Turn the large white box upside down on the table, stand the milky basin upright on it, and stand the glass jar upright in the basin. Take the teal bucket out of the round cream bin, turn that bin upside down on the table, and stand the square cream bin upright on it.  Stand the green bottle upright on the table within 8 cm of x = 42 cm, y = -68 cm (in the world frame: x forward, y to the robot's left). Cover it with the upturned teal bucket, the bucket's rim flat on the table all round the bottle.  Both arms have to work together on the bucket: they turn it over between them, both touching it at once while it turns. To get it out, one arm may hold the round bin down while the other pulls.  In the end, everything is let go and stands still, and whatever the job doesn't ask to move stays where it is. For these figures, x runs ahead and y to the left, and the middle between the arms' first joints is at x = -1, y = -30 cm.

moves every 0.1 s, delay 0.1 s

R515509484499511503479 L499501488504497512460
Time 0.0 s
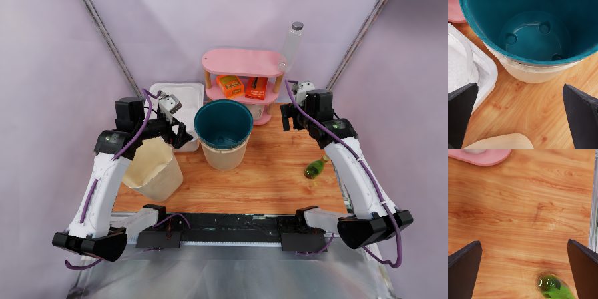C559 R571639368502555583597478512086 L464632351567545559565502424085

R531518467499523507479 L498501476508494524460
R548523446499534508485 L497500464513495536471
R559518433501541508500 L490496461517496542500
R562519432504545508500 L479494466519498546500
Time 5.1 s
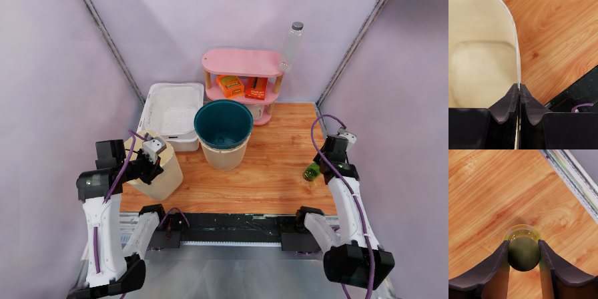C559 R608673340550563559578497437028 L442652319544571555577501437002

R506474509509503496490 L499485496503499502499
R506476509509503496490 L499486497503499502499
R507475509509503496490 L498485497504499502499
R507475509509503496490 L498485497504499502499
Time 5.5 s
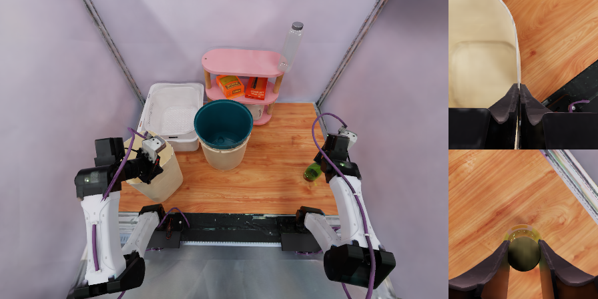C559 R608672340550563559578497437028 L442652318544571554577501437002

R507476509509503496490 L498486499504499502499
R506480508508502497490 L497489503505499502499
R506486506506503497490 L497493505504499502499
R504491503504502498490 L498497505503499501499
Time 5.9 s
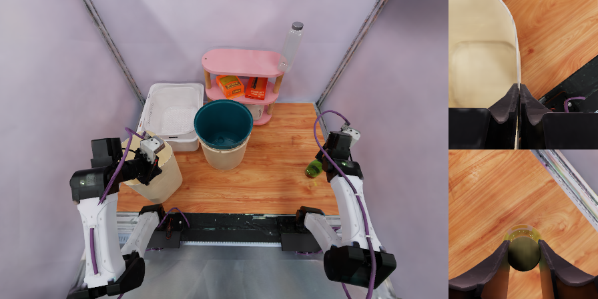C559 R609668342552559561577498436028 L442649317543571555578502437002

R502494502503501499490 L498498505
R502497501 L499497505
R500498501 L499497505
L499498505
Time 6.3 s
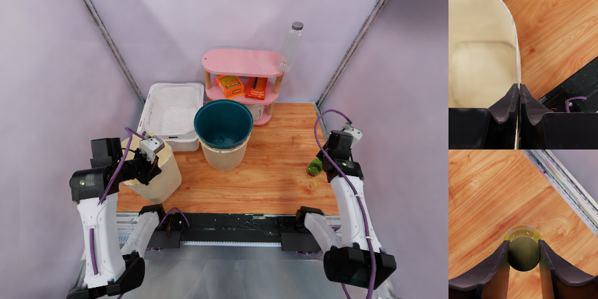C559 R610666342554557562576499435028 L441649317543571556578502438002

L499498503
L500498502
hold
hold
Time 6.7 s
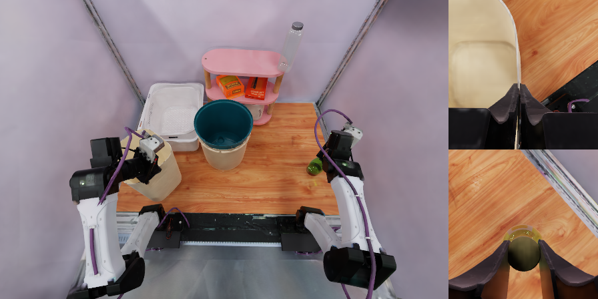C559 R610666343554557562576499435028 L441648318542570557578503438002

hold
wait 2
R495490518502492500490 L504490495499505500499
R490479536504484499490 L508479490498510500499
R485479557504478500490 L521476480499520500499
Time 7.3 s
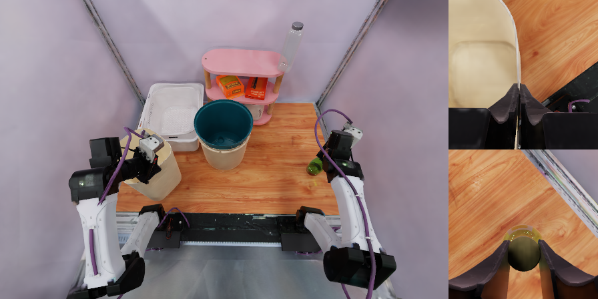C559 R609665344552557564578499438028 L441645318542570558578505437002

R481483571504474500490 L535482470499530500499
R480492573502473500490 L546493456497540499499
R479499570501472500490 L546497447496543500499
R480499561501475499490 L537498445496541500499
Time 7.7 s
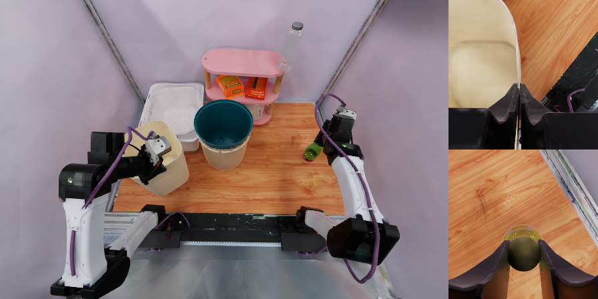C559 R606662364537557573589500455028 L454639310561569540548508413002

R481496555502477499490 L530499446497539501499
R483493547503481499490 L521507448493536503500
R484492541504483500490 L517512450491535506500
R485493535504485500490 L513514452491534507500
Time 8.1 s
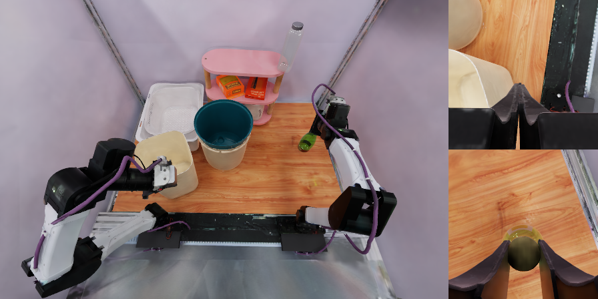C559 R604663378525558578595500469028 L464634294576564511502515401000

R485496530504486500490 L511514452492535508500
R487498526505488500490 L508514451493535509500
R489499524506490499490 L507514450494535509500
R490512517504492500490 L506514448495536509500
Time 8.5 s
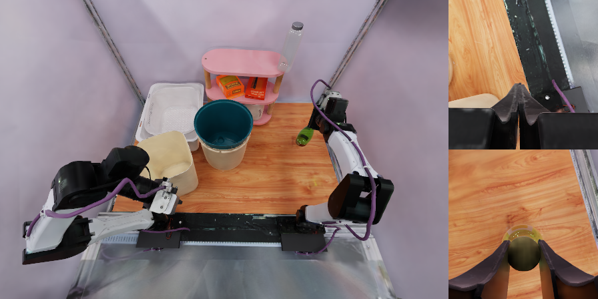C559 R603664385519557580597500476028 L470634279573564478460514410000

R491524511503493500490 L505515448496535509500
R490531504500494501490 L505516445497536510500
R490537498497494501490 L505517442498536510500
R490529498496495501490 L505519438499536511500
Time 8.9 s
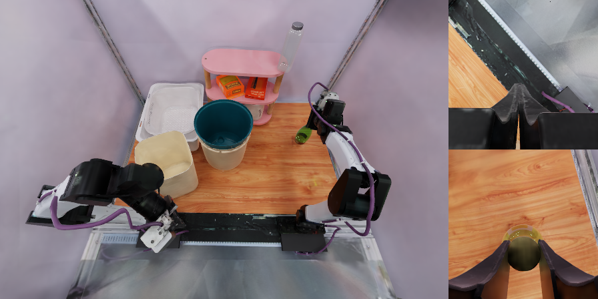C559 R603669387519555581597500478028 L474634261557564449425514435000

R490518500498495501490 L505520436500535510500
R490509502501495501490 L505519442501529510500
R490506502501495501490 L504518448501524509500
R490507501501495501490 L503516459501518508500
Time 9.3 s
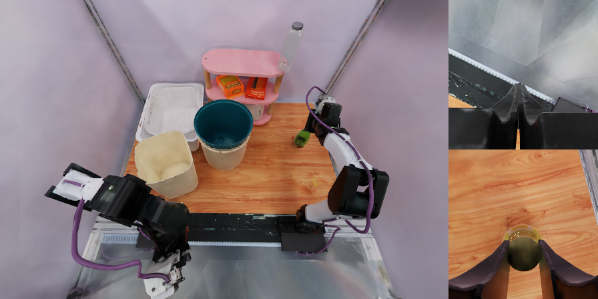C559 R603672387519556581597499478028 L479638242532568434407509464000

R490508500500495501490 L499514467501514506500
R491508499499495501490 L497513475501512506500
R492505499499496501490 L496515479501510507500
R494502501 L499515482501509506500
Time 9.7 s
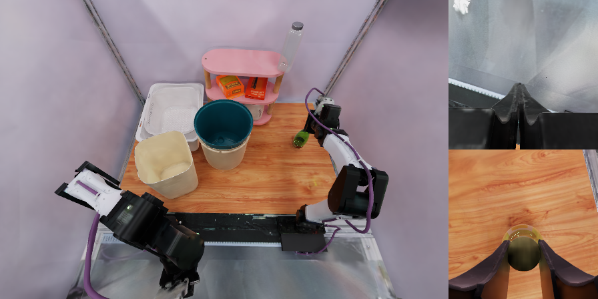C559 R602674386516556581598500481028 L483639233526567431404511475000

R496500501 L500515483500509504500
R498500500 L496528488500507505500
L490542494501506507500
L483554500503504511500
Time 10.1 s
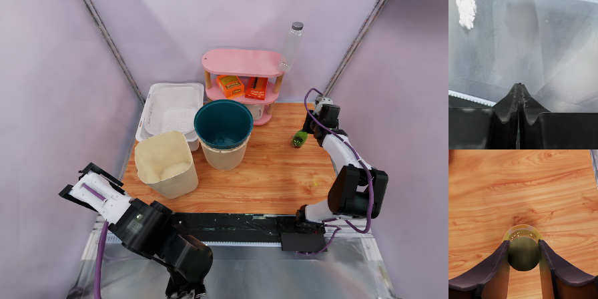C559 R600674387514556581598501482028 L487641228525565428403515479000

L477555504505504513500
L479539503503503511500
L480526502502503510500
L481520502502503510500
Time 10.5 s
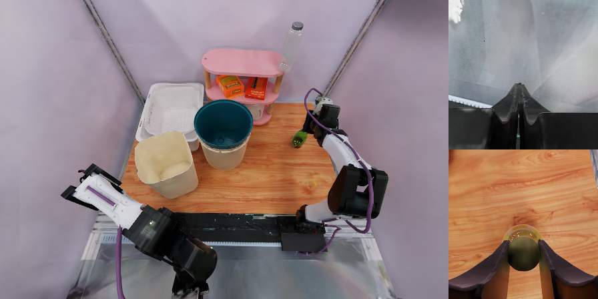C559 R600674387514556581598501482028 L486650229523567429403512480000

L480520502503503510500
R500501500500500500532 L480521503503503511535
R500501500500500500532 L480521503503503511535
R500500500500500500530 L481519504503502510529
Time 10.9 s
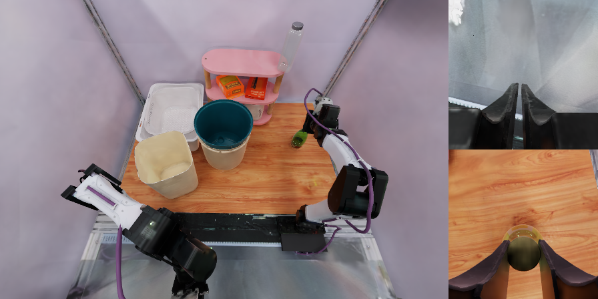C559 R601671389515552584598501483056 L485652228521567429402510481033

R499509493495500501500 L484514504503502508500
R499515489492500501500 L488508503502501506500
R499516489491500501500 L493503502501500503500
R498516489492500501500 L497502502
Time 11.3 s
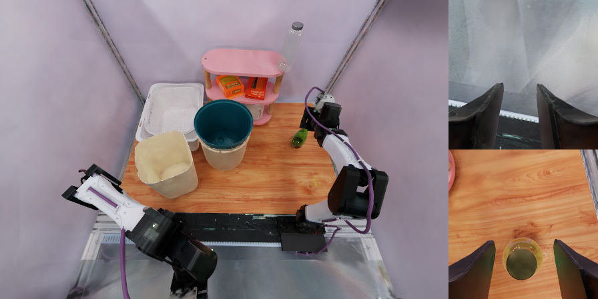C559 R601670389515550585598501483059 L481655229515570430402504483034

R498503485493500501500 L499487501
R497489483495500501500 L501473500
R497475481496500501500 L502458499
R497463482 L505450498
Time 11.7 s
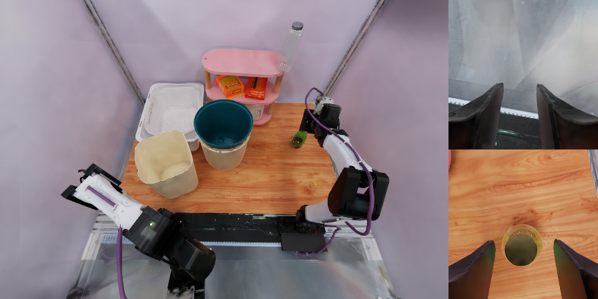C559 R600669385514556582598501483059 L480650230515570430401504483034

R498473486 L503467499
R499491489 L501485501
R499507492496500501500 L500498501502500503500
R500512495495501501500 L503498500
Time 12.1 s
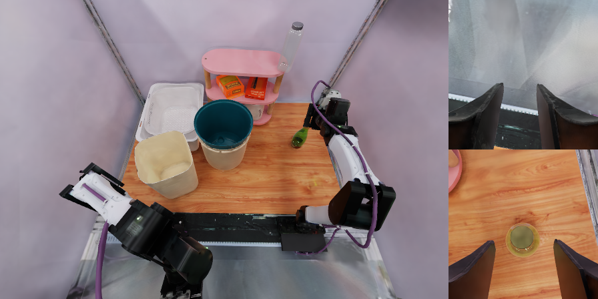C559 R599660383514553583598501483059 L480642230515570430401504483034

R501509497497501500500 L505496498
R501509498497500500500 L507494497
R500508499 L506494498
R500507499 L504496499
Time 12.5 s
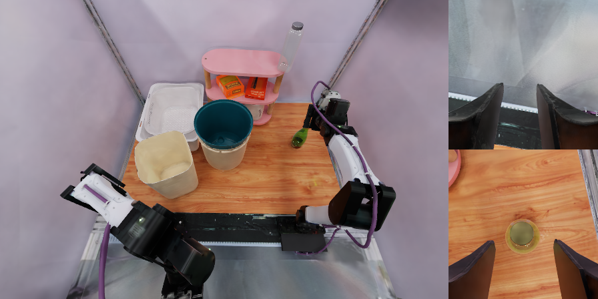C559 R599661382514554583598500483059 L480642229514571431401503483034

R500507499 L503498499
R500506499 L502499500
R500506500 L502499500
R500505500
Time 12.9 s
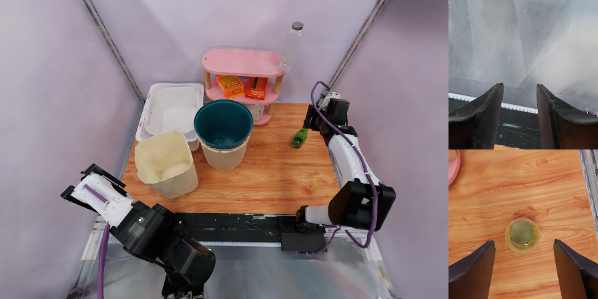C559 R599661382514555582598500483059 L481641229514570430401503483034

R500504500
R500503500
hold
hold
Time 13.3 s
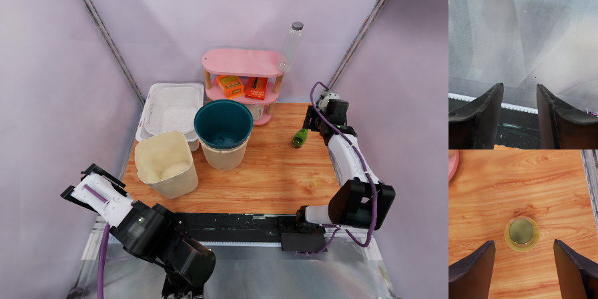C559 R599663382514556582598500483059 L481641229514570430401503484034

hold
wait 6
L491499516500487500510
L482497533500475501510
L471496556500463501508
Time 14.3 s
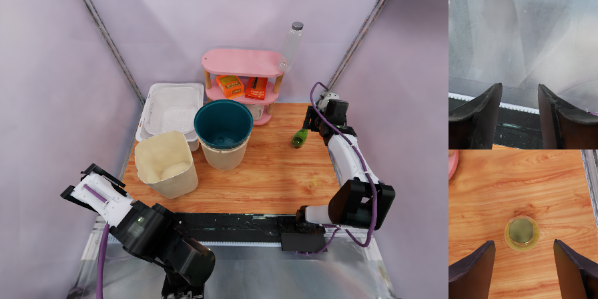C559 R599663382514556582598500483059 L479641231518570431402504479043

L465496573501456501500
L466502579503451503500
L468511579505449508500
L473519573505448511500
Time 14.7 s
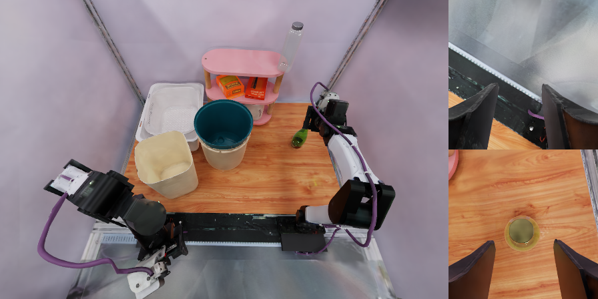C559 R599663382514556582598500483059 L468633253551564442420510441044

L475520570505447512500
L478519564505448511500
L477516561504448509500
L477512558504448507500
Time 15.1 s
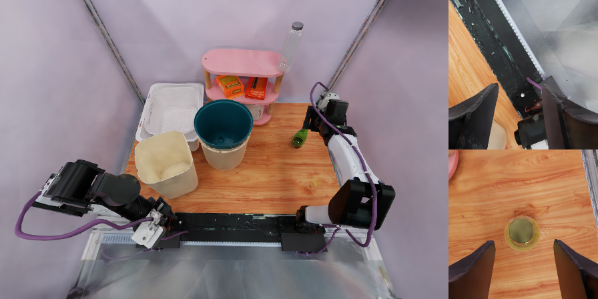C559 R599663382514556582598500483059 L462636271568569474457508410044

L477508556504447505500
L477505553503447504500
L477503551503447502500
L475502551503444500500
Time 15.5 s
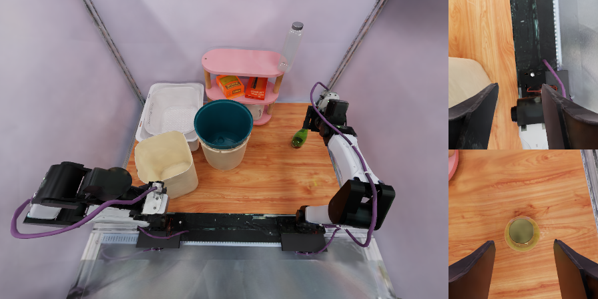C559 R599663382514556582598500483059 L456637285569572508502509400044

L473501550504444500500
L471500547504445499500
L470500546505445498500
L467499545505445497500
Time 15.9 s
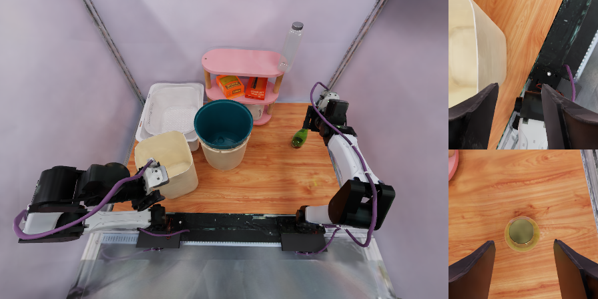C559 R599663382514556582598500483059 L450638297557571541550510414044

L465499544505445497500
L463499543506446496500
L464499542507449495500
L466500539507456494500
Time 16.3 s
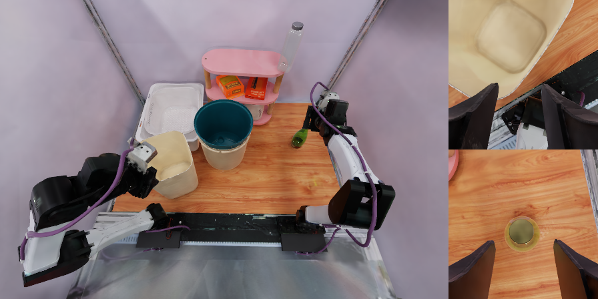C559 R599663382514556582598500483059 L437637308522568570592510462044

L469499538508462494500
L467497539510465493500
L465496540511466493500
L460496540512464492500
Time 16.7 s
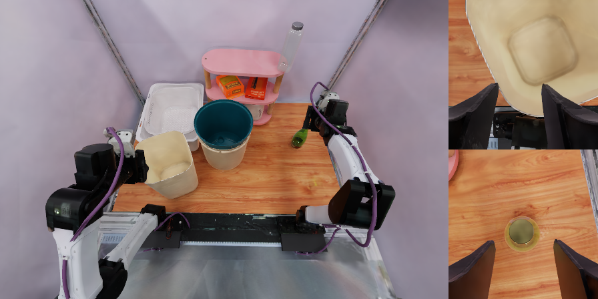C559 R599663382514556582598500483059 L425636317492562578600504507044

L457496539512463492500
L471499530510475493500
L482499521507484495500
L491500512505491498500
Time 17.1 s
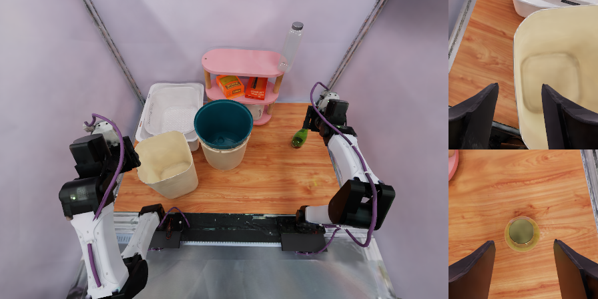C559 R599663382514556582598500483059 L416635325475557578594497533044

L494501507504494499500
L494503505502495499500
L494504504501495500500
L494504503501495500500
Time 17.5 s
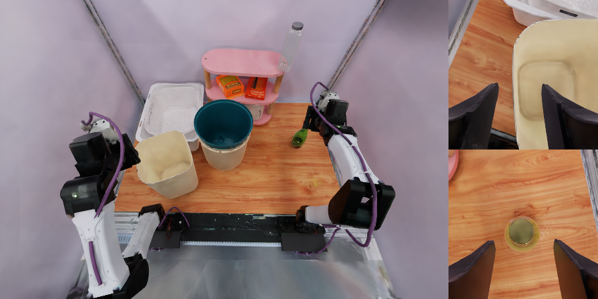C559 R599663382514556582598500483059 L416635326474556579594494534044

L496502502501496500500
L497501500
hold
hold
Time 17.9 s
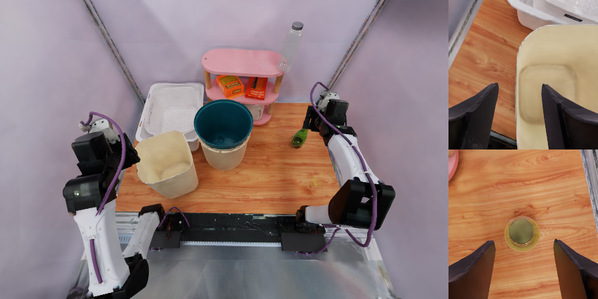C559 R599663382514556582598500483059 L414635327471555578592494538044

hold
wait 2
L499511500
L498520500499499500500
L498530499
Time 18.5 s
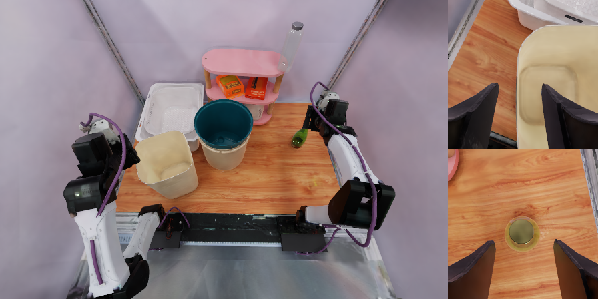C559 R599663382514556582598500483059 L414639326471556578592494539044

L498532500
L498533502
L499533504
L500527505503500501500
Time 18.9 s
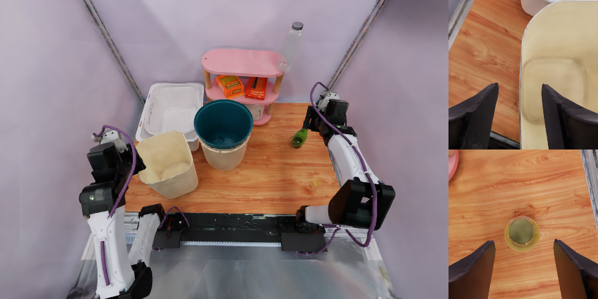C559 R599663382514556582599500483059 L414652326471558576592495539044

L499521505503499501500
L500508505504499501500
L499500504503499501500
L499496503503499501460
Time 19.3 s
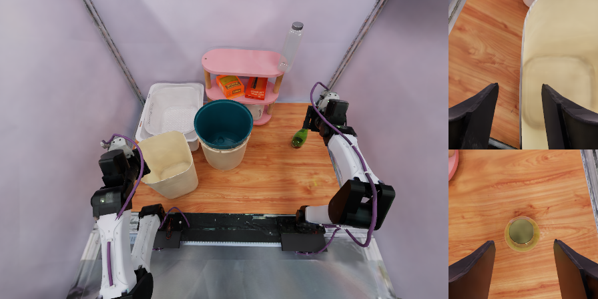C559 R599663382514556582599500483059 L415658326470557577592495539044

L498496502502499500460
L499497501501500500468
L499498501
L500498501
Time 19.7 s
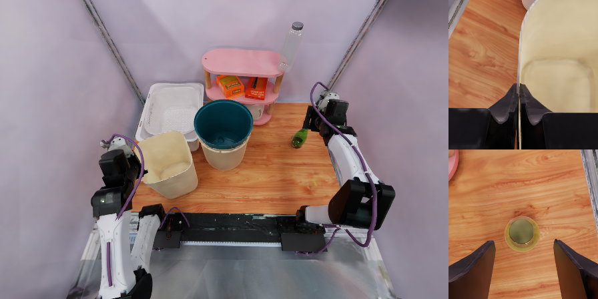C559 R599663382514556582599500483059 L414657327470556577592495540002

L500498501
L500491501
L500483501
L500476501
L500469500
